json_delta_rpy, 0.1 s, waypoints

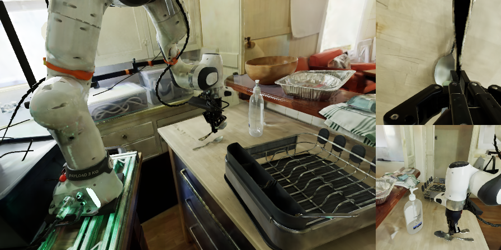R 454 296 60, -3 0 -100, -58 81 2, 8. Camera 284 -546 509, 5 90 -43, 99 -11 -11

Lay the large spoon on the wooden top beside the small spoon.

{"arm": {"position": {"x": -26.8, "y": 36.5, "z": -6.0}, "rotation": {"roll": -0.2, "pitch": -1.2, "yaw": -14.6}, "grip": 0.00}}
